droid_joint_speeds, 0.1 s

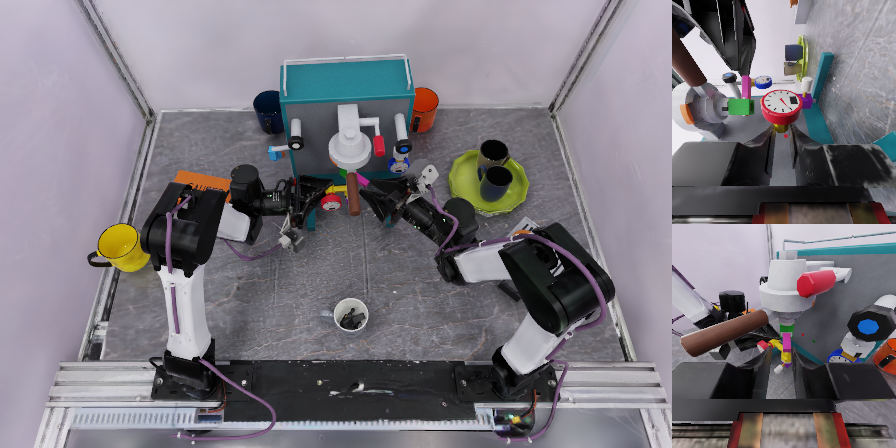R joints 28 97 31 75 -23 4, 353 -37 189, 61 77 16, 79 -62 -2, 30. L joints -13 121 50 61 74 101, 400 54 118, 4 -100 -4, 2 4 -100, 20. Camera -162 11 952, 49 3 -87, 1 -100 -2

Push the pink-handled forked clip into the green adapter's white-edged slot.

[-0.01, 0.00, 0.00, 0.00, 0.00, -0.01, 0.64, 0.00, -0.02, 0.02, -0.15, 0.02, 0.07, 1.00]
